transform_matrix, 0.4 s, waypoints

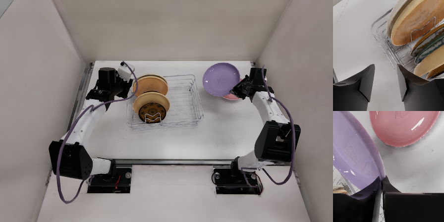R 401 -317 165, 67 2 -74, -54 -67 -51, 4. L 377 241 218, 78 -23 -59, -41 -89 -21, 38. Camera -170 26 940, 50 1 -87, 1 -100 0
right matrix: 0.511 -0.541 0.668 0.401 -0.740 -0.672 0.022 -0.317 0.437 -0.506 -0.744 0.165; gripper: 0.004
left matrix: 0.473 -0.414 0.778 0.377 -0.405 -0.886 -0.225 0.241 0.782 -0.209 -0.587 0.218; gripper: 0.038

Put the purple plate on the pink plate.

right matrix: 0.353 -0.722 0.595 0.432 -0.912 -0.407 0.047 -0.363 0.209 -0.559 -0.802 0.127; gripper: 0.000
left matrix: 0.300 -0.575 0.761 0.397 -0.597 -0.736 -0.321 0.222 0.744 -0.358 -0.564 0.210; gripper: 0.039
